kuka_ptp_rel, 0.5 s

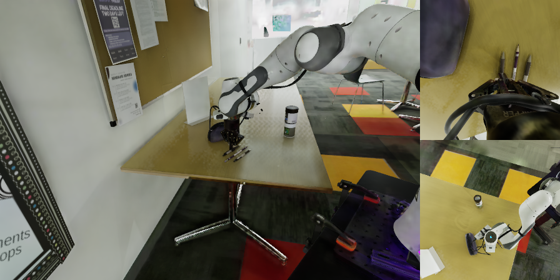R joints -22 69 13 -64 -16 132 -99, 729 -176 15, 1 -1 -100, -100 -2 -1, 9. Camera 82 571 563, 66 -61 -45, -70 -71 -6

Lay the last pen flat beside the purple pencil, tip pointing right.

PTP_REL {A1 0.41, A2 0.22, A3 -0.26, A4 0.55, A5 0.05, A6 -0.43, A7 0.00}
GRIP(0.0)
